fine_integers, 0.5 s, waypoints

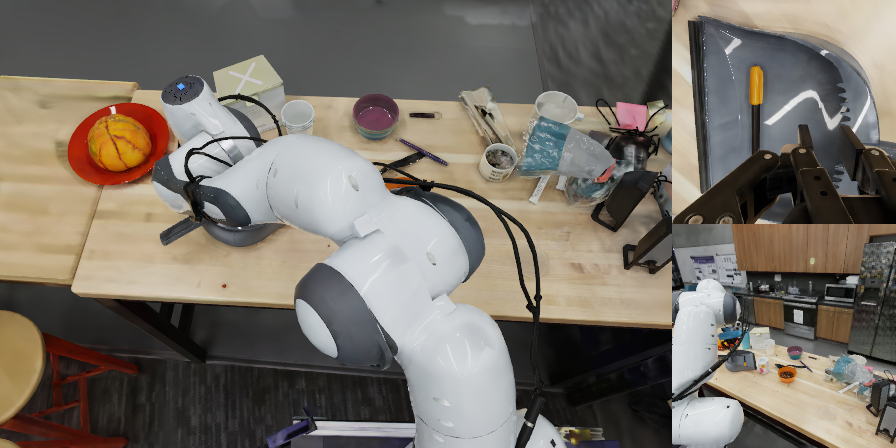R 539 406 126, 0 -2 -100, -69 72 -2, 27. Camera 24 171 1027, 45 1 -90, -1 -100 -1
53900,40650,12627,11664,-29078,342,2657

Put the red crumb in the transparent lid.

38399,43090,10143,11514,-29266,6,2660
